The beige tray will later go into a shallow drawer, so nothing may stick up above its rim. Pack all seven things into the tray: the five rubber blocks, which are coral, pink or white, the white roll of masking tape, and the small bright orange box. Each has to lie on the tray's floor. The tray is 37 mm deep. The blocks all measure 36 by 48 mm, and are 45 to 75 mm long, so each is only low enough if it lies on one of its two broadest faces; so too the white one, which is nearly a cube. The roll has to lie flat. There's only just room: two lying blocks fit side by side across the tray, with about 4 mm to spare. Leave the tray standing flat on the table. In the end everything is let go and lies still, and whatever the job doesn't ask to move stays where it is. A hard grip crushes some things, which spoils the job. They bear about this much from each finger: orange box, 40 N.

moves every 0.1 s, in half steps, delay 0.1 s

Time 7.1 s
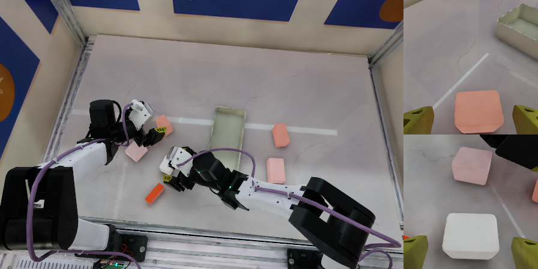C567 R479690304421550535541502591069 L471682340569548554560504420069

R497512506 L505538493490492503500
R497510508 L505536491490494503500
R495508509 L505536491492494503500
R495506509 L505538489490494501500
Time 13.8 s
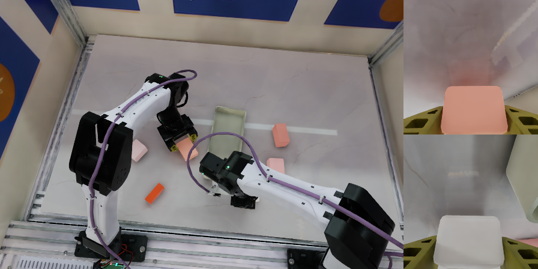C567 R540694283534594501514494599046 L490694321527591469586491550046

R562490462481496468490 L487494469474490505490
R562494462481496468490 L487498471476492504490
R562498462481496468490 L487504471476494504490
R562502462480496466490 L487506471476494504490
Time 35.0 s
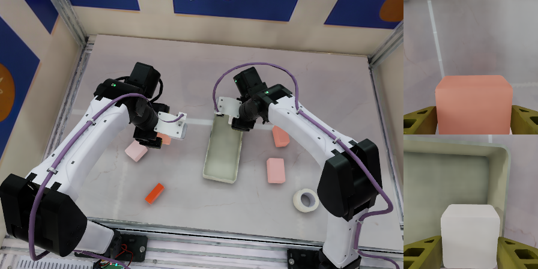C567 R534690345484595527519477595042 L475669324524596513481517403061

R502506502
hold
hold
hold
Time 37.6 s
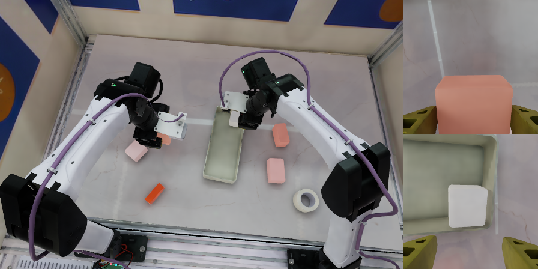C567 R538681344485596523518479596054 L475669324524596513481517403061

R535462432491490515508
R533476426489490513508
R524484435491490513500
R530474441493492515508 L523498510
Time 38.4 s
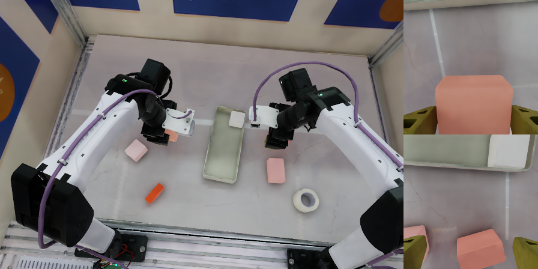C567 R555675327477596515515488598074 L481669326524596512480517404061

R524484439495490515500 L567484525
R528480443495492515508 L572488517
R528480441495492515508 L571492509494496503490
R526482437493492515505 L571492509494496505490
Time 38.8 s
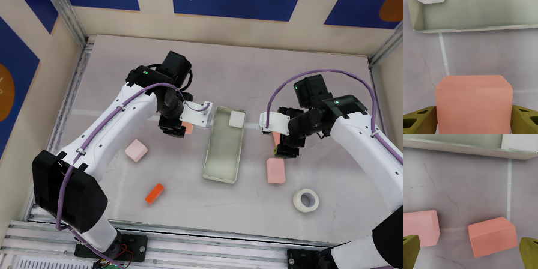C567 R561674322474596514513489598085 L493666332525596515479520404061

R527488431491490515505 L575498505494494503490
R527488429491490515505 L574506501494494503490
R527492429491490515500 L572512499494494503490
R525492429489490515500 L574522497496494502490
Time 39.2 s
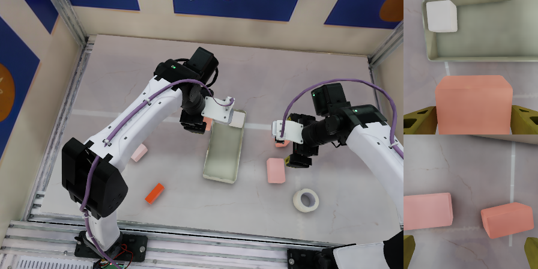C567 R568674315472595512512491599091 L507666334526596514479520404061

R521494432489490515500 L572532495496494502490
R517496434489490515500 L570536493498494502490
R505494447491492515500 L546524499498494502490
R499494452491492515500 L538524502500494500490
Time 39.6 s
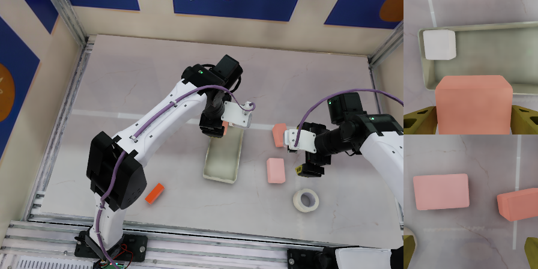C567 R574674308469595509510494599092 L519671332524596511478517404061

R497494454491492515500 L535522505502494498490
R499498452491492515500 L535524505504494498490
R499496454491494515500 L535526507504496500490
R494492458493494515500 L532522503
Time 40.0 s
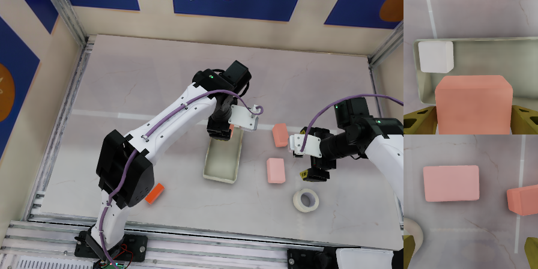C567 R577676305467594506508496600092 L523675332524597511480516403061

R490494463491496515500 L526518503
R488494463491496515500 L521514506
R488496465491496513500 L519510508504496498490
R488498463491496513500 L519514506
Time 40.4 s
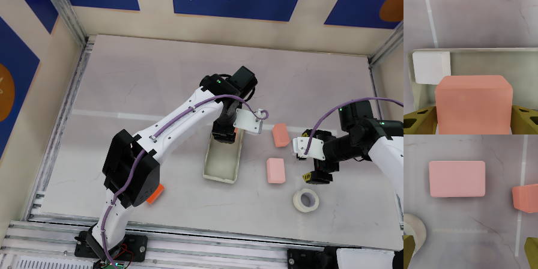C567 R578676304465594505506497600092 L526677331523597511480516403061

R488500465489496513500 L521520504
R488500465489498515500 L521520504
R487498467489498515500 L517514504
R485498467489498513500 L513508505
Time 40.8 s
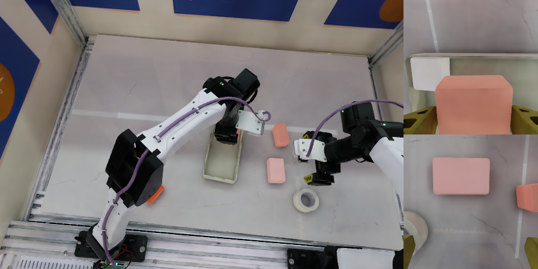C567 R579677303464593504505497600092 L528680331523597511481515403061

R483496470491498513500 L509506505
R483496470491500511500 L507506505
R483496470489500511500 L507506505
R483494474491500511500 L507506505
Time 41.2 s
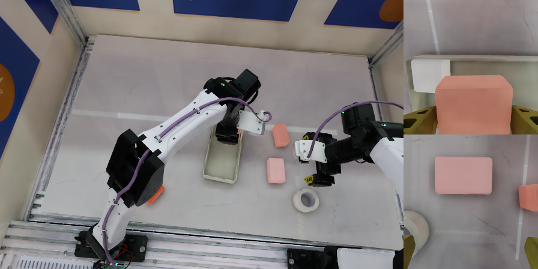C567 R579678302464593503504498600092 L529680331523597511481516403061

R486492477493500511500 L506506503
R490494483495500507500 L504506502
R495494490 L502504500
R498494496
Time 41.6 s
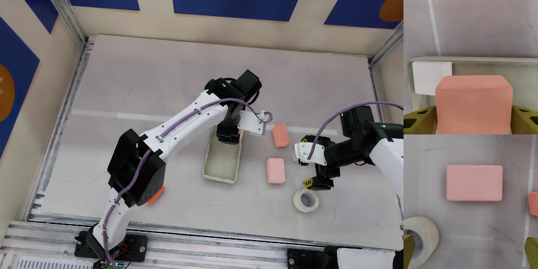C567 R577677299460592499504502600092 L529680331524596512481517403061

hold
hold
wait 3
L496508496
L494514497500502502490
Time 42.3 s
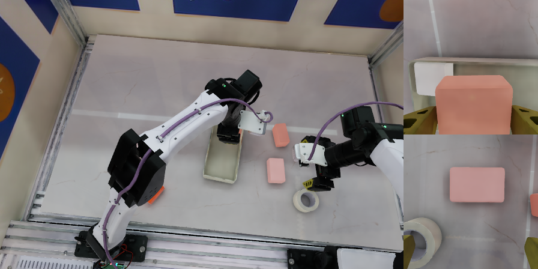C567 R577677299459591499504503600092 L530680331524596513481517403061

L494520497
L498520500
L504518502
L508518503
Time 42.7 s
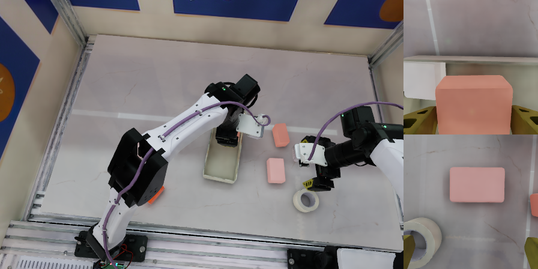C567 R577677299459591499504503600092 L529684331522597511481516403061

L513520507
L515522509
L511522507
L509520505
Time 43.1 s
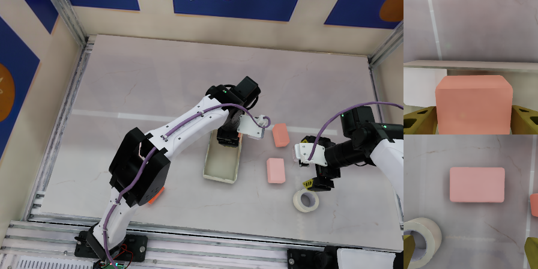C567 R577677299459591499504503600092 L530687331523596512481517403061

L509514507
L509510507
L509510507
L509510507
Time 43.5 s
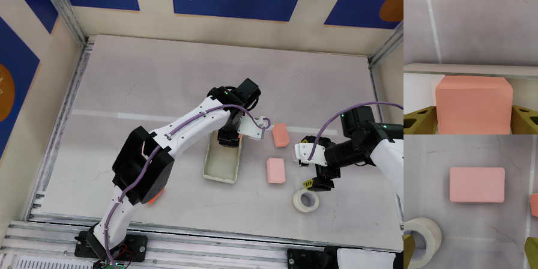C567 R577677299459591499504503600092 L531690332523597512481517403061

L509508507
L509504507
L509502507
L511500507
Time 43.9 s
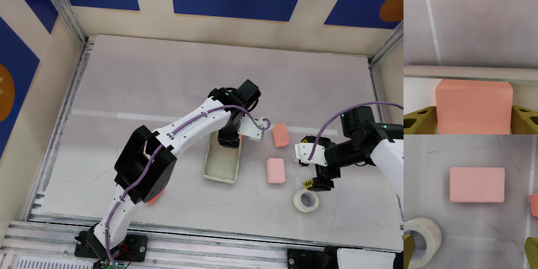C567 R577677299459591499504503600092 L531692332522597512481516403061

L511498505
L509496505
L509496505
L509496505
L509496505
L509496505
L507496505
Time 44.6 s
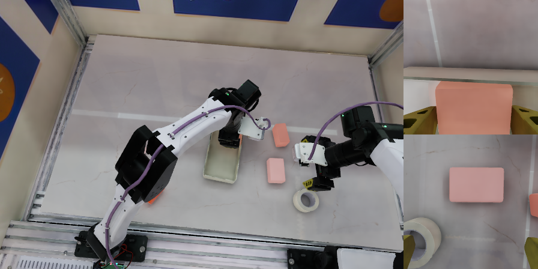C567 R577677299459591499504502600092 L532692332523597512481517403061

L502496504
hold
hold
hold
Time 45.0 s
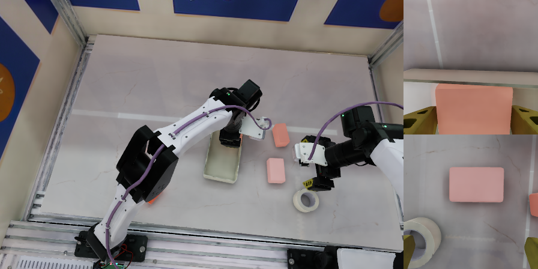C567 R577677299459591499504502600092 L532692333523597512481517403061

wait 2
R496502500 L500498500500500500514
R494504501 L500498500500500500509
R492506503 L500498500500500500506
R492508503
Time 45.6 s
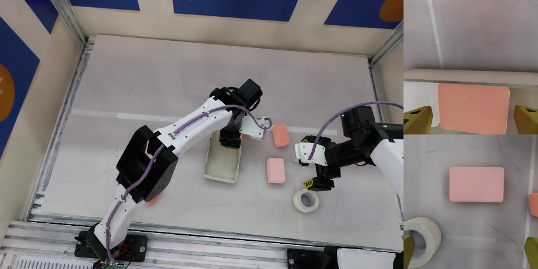C567 R577677299459591499504502600092 L532691333523596513481518403070

R490510505 L498472498
R488512505 L498442500
R490512503 L498442498
R490514503 L489454491496490502500
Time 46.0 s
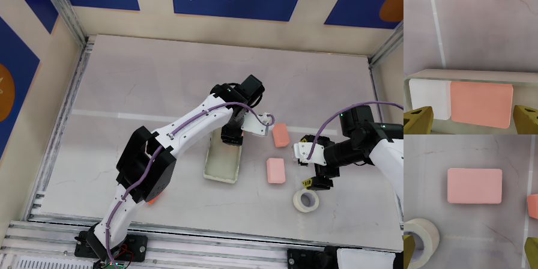C567 R577677300459591500503502600092 L534688334525596514481519404070

R490516501 L476472480490478505500
R488518501 L468482477488462505500
R488520499 L470480483492452501500
R488522499 L465476487496444496500
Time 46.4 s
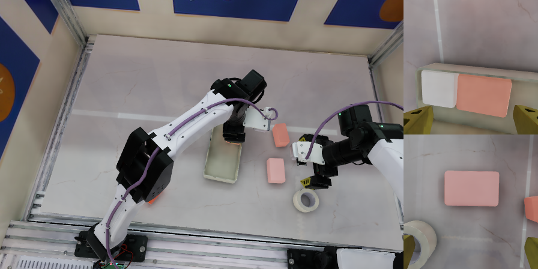C567 R576677300460591501503500600092 L534683335524596515488518402070

R488524497 L458472486497442494500
R487526495 L455462492503440492500
R487528495 L454454501507438489500
R487528493 L448456501507438487500
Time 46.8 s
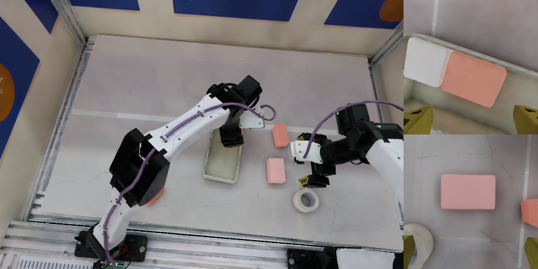C567 R575677301460591502503499600092 L527684332518597516516513402070

R487530493494502501500 L443462498507438489500
R487532493494502501500 L434466499505438489500
R485534493494502501500 L428468499507436489500
R485532493494502501500 L422470500507436489504
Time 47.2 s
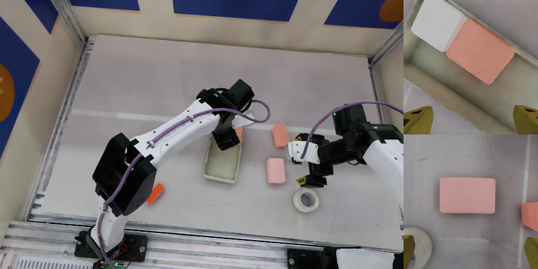C567 R573678302459591503503499600092 L520683330515597520542512410070

R485532493492502501500 L417472498507436491500
R485532493492502501500 L417472498507438491500
R485532493492502501500 L415476496507438491500
R483536494492502501500 L411478493507438491500
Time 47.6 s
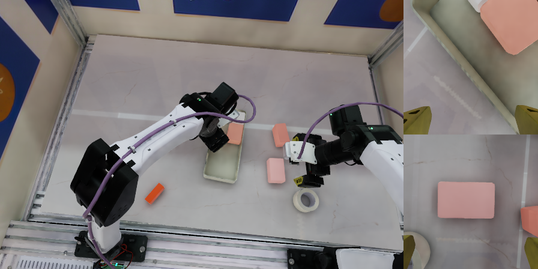C567 R572679302459591503503498600092 L508683328510597523566511426073

R485536493492502499500 L409480491507438491500
R485538493492502499500 L409482491507438493500
R485538493492502499500 L409484493507438493500
R485538493490502501500 L409488491507438493500
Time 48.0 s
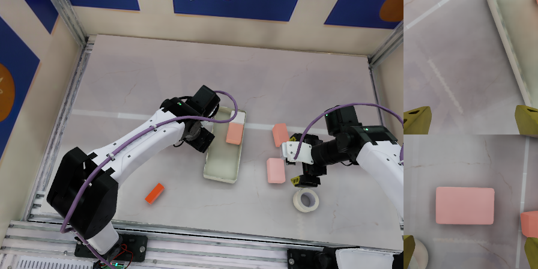C567 R570680302460591504503497600092 L495682326505597525585510448073

R485538493490502501500 L406490489507438493500
R487538493490502501500 L406490487508438495500
R485538491492502501500 L408490487508440495500
R487536489492502501500 L412492487508440495500
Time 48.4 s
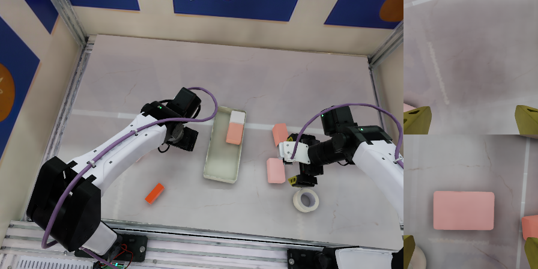C567 R569681303460591503503498600092 L482683325499597525596508474073

R487534489492502501500 L412496485506440495500
R489532491492502501500 L414496485506440495500
R489532491492502499500 L416498484506440497500
R489532491490502499500 L420500482506440497500
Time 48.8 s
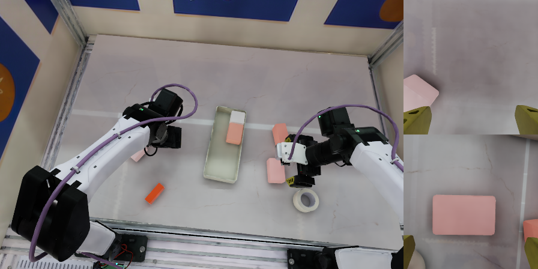C567 R567682303459591503503498600092 L470684323494597524600505502073

R489534489490502499500 L424500482504440498500
R489534489490502501500 L428502481504440498500
R489534491492502501500 L434502481504442500500
R491532489492502501500 L450500479504458502500
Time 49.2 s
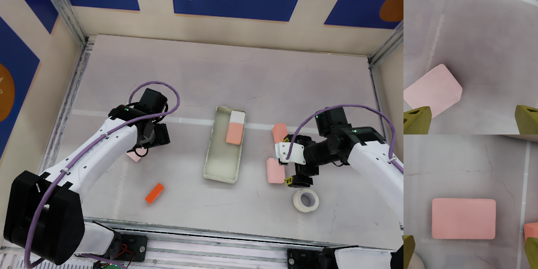C567 R566683303460591503503498600092 L460685322490597521595503530073

R491532489492502501500 L456500478502460502500
R491532489492502499500 L458500478502460502500
R491532489492502499500 L456502478502460502500
R491532489492500499500 L458504478500460502500
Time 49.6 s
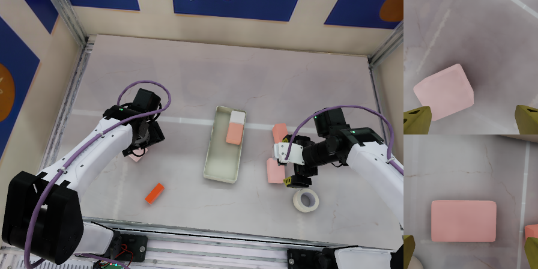C567 R566683303460591503503498600092 L457686322488597520589501545073

R493532491490502501500 L462504478500460502500
R493532491490502501500 L464506478500458502500
R493532489490502501500 L470506477498468504500
R491530489492502501500 L470510477496462504500
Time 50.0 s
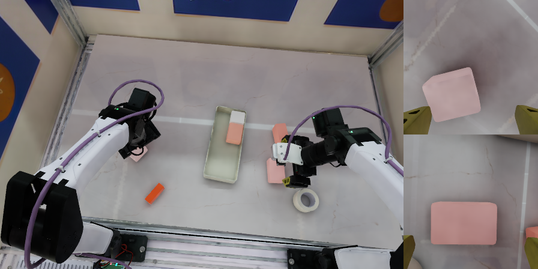C567 R565684303460591503503498600092 L453687322487597519579499562073

R489532489492500501500 L469514475494454505500
R489532489492500501500 L471514475494462505500
R491530489492502501500 L473512475493474507500
R493530489492502501500 L476508476493484507500
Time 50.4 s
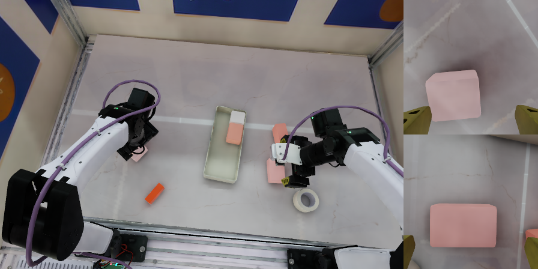C567 R565684303460591503503498600092 L453688322486597518568496574073

R495530486490502499500 L477506476493490509500
R495528488492502499500 L477508476493492509500
R495528488492500501500 L477506476493494509500
R497524490492500501500 L480508478493494507500
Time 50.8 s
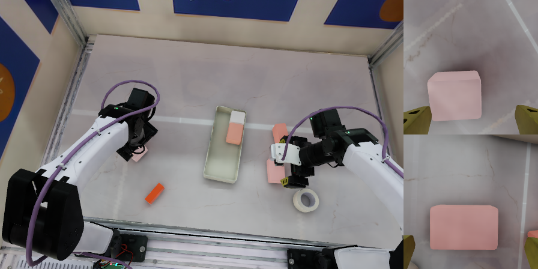C567 R564685302460591502503499600092 L452688322485597517565497576073

R497514494 L484508480493496507500
R498504500 L490506485494498505500
L495502490
L500500496
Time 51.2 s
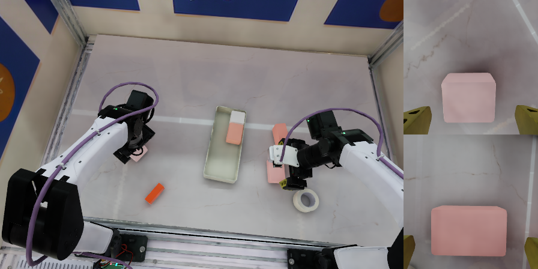C567 R564688302460592500504502600092 L450689319482597514563501578073

hold
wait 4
R498506496 L502504500
R498512496 L504510498
R498516496 L504516498
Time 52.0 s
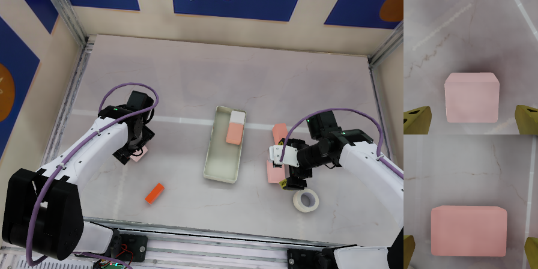C567 R564688302460592500504502600092 L449689319481597513563502578073

R496516500 L504518502
R496512504 L505512510506502497500
R497510506 L506512516508502497500
R497512506 L508514517508502497500
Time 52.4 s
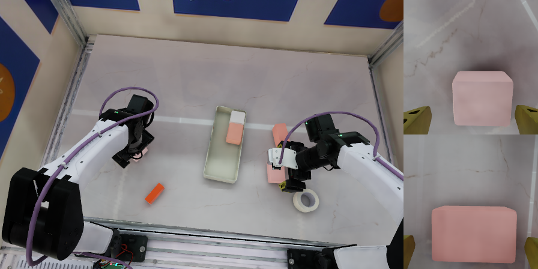C567 R564691300460592499504503600092 L449691316481598510563504578073

R496512504 L508514517506502497500
R496512504 L508514515506502497500
R496506504 L508512515506502497500
R496502504 L507510513
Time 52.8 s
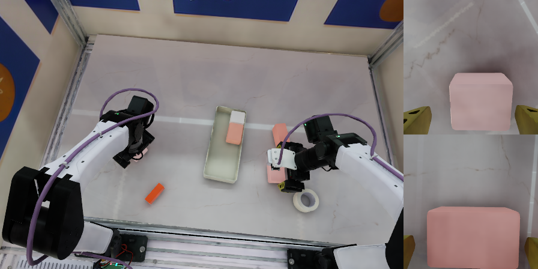C567 R564693301460592499504503600092 L449693317481597512563503578073

R496498504 L507508513
R496498502 L507506513
L507506513
L507506511
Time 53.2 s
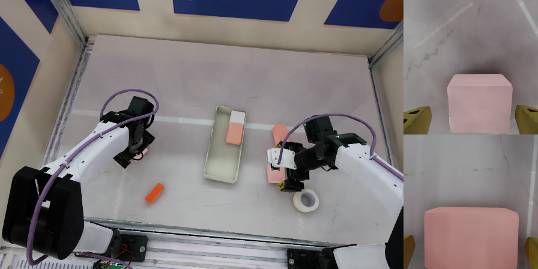C567 R564693301460592499504502600092 L449693317481597513563502578073

L505504508
L502502504
hold
hold
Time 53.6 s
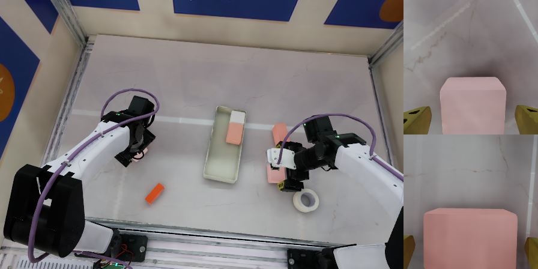C567 R564693301460591500503502600092 L449694319482597514563501578073

hold
hold
R500500500500502500468 L502500498498500498466
R500500500500502500468 L502500498498500498466
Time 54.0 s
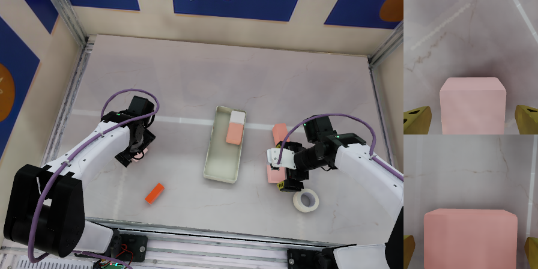C567 R564693301459591499503502600084 L449694319482597514563501578065

R500500500500500500483 L502498500500502498482
R502500500500500500488 L502500498498502500488
R502500500500500500488 L502500498498502500488
R502500500500500500489 L502500498498502500489
R500484502 L502470498
R500468504502500500490 L500442498
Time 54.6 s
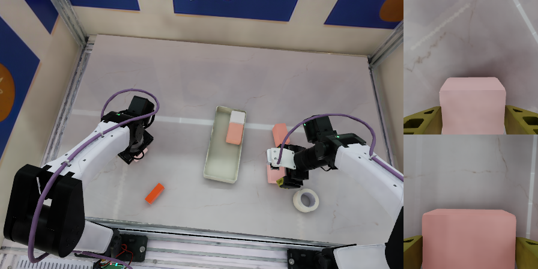C567 R564693301459591500504502600072 L449694319482597514563501578051

R500454502 L502438500500518500490
R502440498 L505442506504534502490
R498422502 L508450501506546501490
R498410502504502498490 L512454503508552503490
